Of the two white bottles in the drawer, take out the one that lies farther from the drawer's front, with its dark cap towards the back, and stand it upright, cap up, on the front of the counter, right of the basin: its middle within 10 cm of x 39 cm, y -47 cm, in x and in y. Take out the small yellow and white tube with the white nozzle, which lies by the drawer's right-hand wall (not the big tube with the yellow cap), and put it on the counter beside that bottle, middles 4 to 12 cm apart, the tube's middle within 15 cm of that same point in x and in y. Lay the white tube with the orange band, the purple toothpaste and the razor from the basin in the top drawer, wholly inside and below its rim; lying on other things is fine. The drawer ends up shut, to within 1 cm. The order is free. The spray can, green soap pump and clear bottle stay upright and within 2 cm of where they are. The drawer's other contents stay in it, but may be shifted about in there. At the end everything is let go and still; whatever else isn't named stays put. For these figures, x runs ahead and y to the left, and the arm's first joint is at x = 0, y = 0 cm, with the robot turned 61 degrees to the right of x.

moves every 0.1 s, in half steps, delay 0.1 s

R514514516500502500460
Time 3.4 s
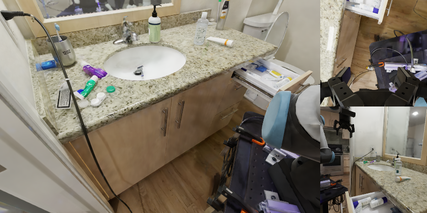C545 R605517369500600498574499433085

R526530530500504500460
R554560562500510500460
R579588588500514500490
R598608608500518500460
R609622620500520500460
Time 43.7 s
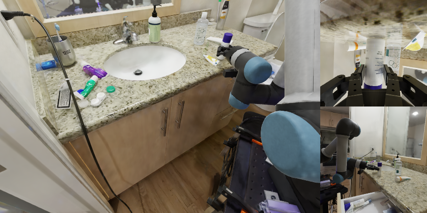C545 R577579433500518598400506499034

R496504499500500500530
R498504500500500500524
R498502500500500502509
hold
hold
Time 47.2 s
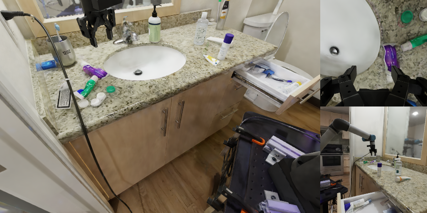C545 R442564401496600509443505418064

R405554499483490492500
R444536498491494495500
R470522498494496497500
R486512498
R494506499
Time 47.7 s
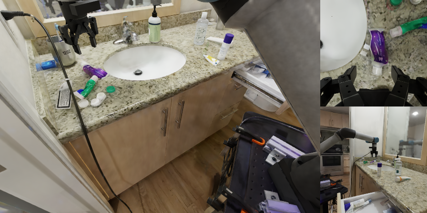C545 R428571400500600500448500415064

R498504500
hold
hold
hold
hold
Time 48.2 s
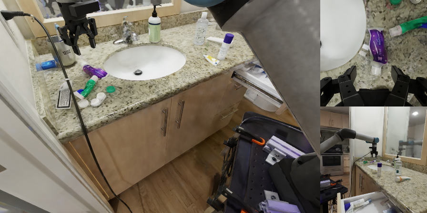C545 R427572400500600500449500414064

hold
R495522493500494500500
R488546484500488500500
R486574482500488500500
R485596480500488500500
R488602484500490500500
R493600489500494500500
R497584494
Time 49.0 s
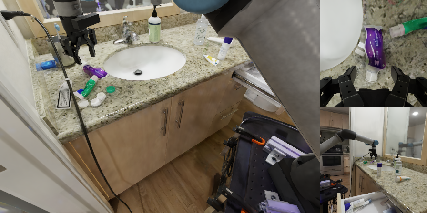C545 R426582398500600500453500412064

R499568496
R500546498
R500530498
R500518498
R500510498
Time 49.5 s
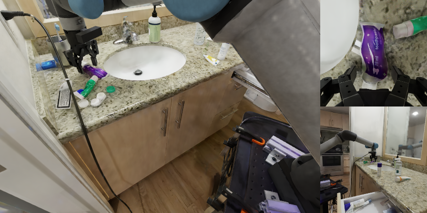C545 R425591398500600500454500411064

R500506498500500500460
R500504500500500500460
R500500500500500500460
hold
R500498500500500500460
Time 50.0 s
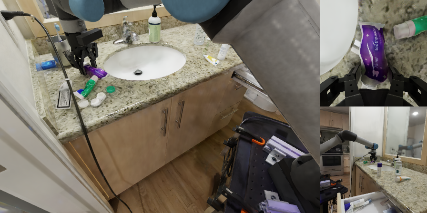C545 R425592398500600500454500411046

R500498500500500500460
R500492500500500500460
R500488500500500500460
R502464500
R502440498
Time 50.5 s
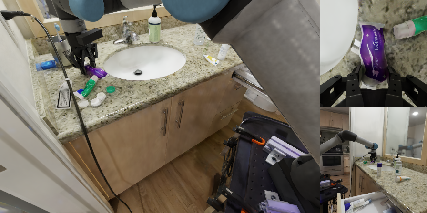C545 R425592397500600500454500411042

R517396492
R534356485
R541352481
R543358482
R534394487
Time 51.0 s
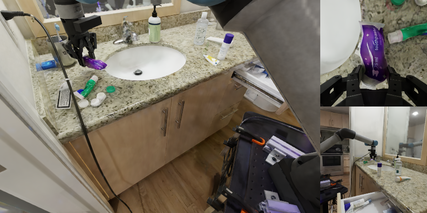C545 R428579396501600499455500411042

R523428493
R514454498
R508470501
R504478503
R504482503
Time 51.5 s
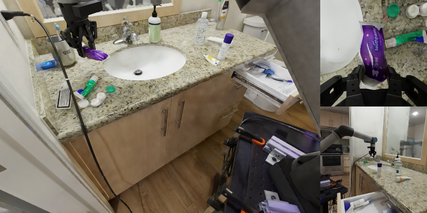C545 R431570394501600499455500411042

R502484502
R502488502
R500494502
hold
hold
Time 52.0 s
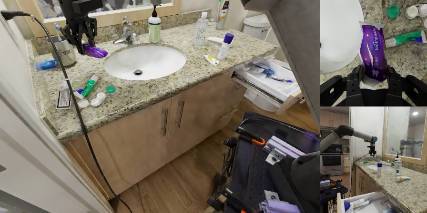C545 R432568394500600500454500411042

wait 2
R526500500
R555500499500502500490
R613496500500506500490
R663492500500508500490
R704490500500512500490
R731488498500512500490
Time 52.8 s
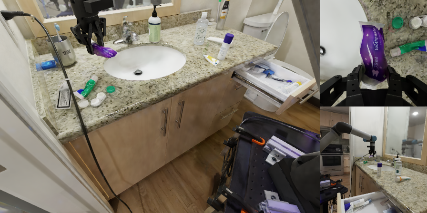C545 R443567395500600500453500412042

R743488497500512500490
R749488496500512500490
R753488495500512500490
R753488495500514500490
R753490497500514500490
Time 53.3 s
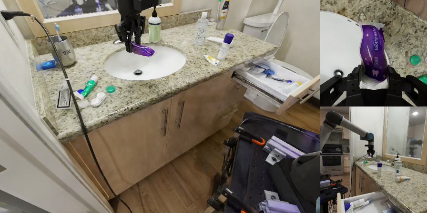C545 R479565395500600500447500415042

R753492497500514500490
R752494503500514500490
R751498507500514500490
R751502513500512500490
R750506518500512500490
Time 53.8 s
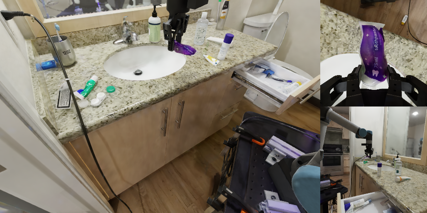C545 R517563396500600500441500419042

R749512524500512500490
R750516531500512500490
R747520536500512500490
R747524542500510500490
R745528550500510500490
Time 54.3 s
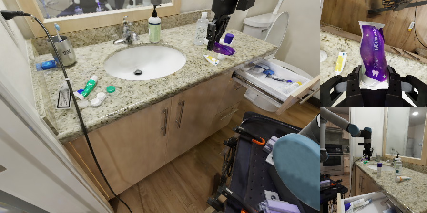C545 R554565401500600500436500423042

R743532556500510500490
R742538562500510500490
R739542565500510500490
R739548569498510500490
R736550573498510500490
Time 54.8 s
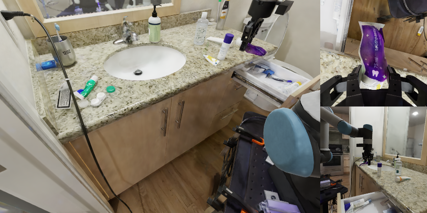C545 R591569410500600500432500426042

R736550575500510500490
R738552577500510500490
R726568574500510500490
R714584572500510500490
R677610561498508500490
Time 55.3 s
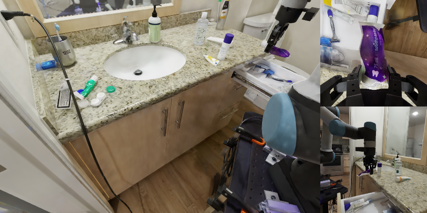C545 R625576421500600500429501430042

R644630552
R604650539
R575664531
R553672524
R542676520
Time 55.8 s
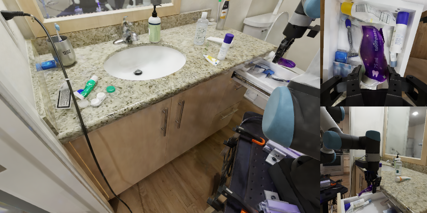C545 R646594429500600500427500432042

R530654514
R521630511
R513602506
R508580503
R504556501
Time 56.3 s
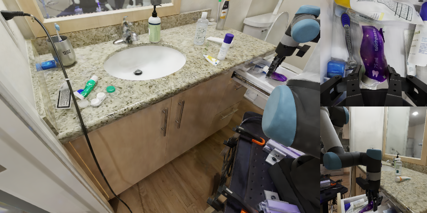C545 R650615432500600500427500432042

R502538498
R500526498500500500514
R500518498500500500512
R500512498500500500512
R499508496500500502512
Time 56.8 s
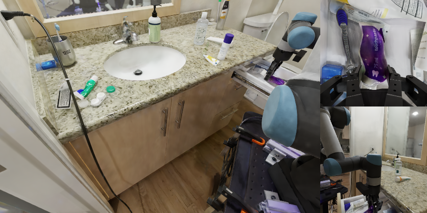C545 R651620432501600500427501432043

R499502496500500502509
hold
hold
hold
hold
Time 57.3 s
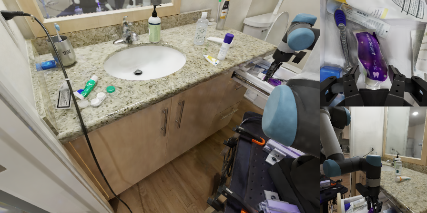C545 R651621431500600500427500432054

hold
R500496502
R500496502
R502496502
R502496502
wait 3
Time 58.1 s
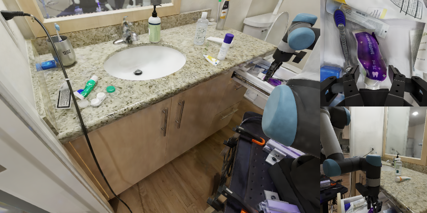C545 R651621431500600500427500432054

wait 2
R500476502
R500450502
R498408502500500498509
R495374503500500500509
R485338506500500500509
R476310511500500500509
R449304529
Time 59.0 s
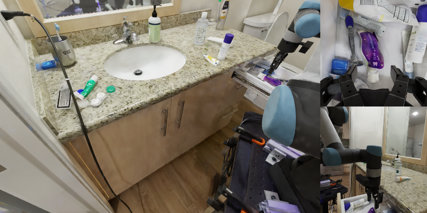C545 R650607432500600500427500432062

R425304548
R390340578
R363372602500502500500
R342406619
R330430632498504500500
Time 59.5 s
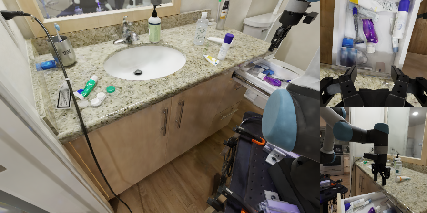C545 R638581441500600501426500432062

R323448637
R319460640498504500500
R321472643
R323482643498504500500
R350494623
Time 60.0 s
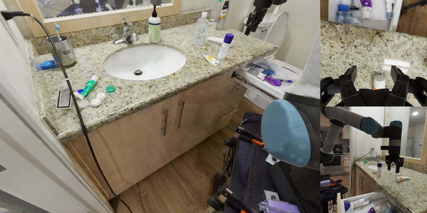C545 R613571462500600501425501433062

R377504602
R416508569
R448512541
R471512522
R486512510
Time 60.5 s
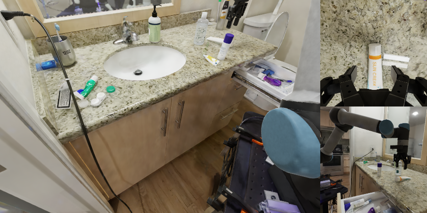C545 R596570476500600501425501434062

R493512505
R496512501
R498510500
R498508500
R500504498
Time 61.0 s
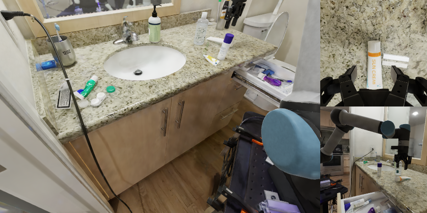C545 R595571477500600500425500434062

hold
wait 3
R490520511
R481540524
R474570529
R471592532
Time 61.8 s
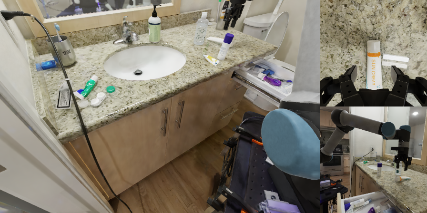C545 R594573478500600499425500434062

R478600525
R485600518
R492584511
R495570505
R498548502
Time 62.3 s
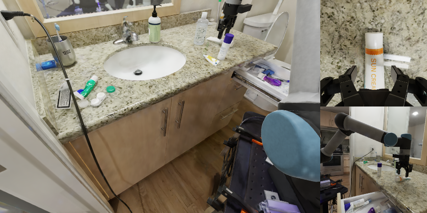C545 R591587481500600500425500434062

R498530500
R498518500
R498510500
R498506500500498500460
R498506500500498500460
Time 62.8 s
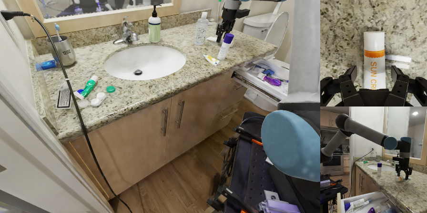C545 R591591481500600500425500434062

R498504500500498500460
hold
R500500500500500500460
R500500500500500500461
R500494500500500500461
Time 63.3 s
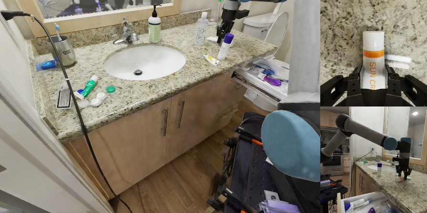C545 R591592481500600500425500434039

R500490500500500500461
R502466498
R502442498
R519398491
R536358485
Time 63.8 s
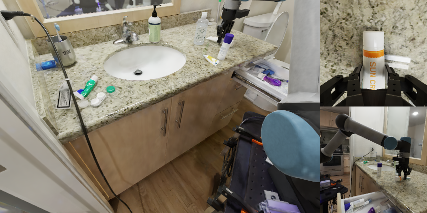C545 R591590481500600499425500434039

R545352484
R547358482
R536392487
R525422491
R517448496
